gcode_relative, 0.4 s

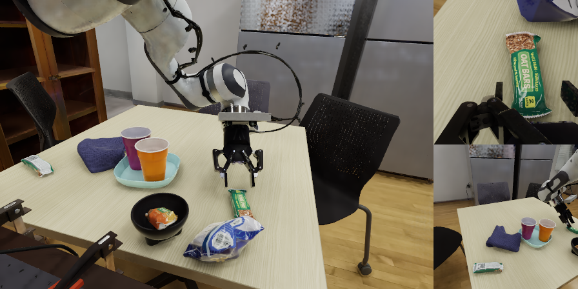R 542 -239 45, -66 -29 -69, -40 91 0, 68. Camera -2 -345 421, 86 28 -43, 33 -94 5

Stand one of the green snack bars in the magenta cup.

G91 G1 X-4.8 Y-1.6 Z-13.0
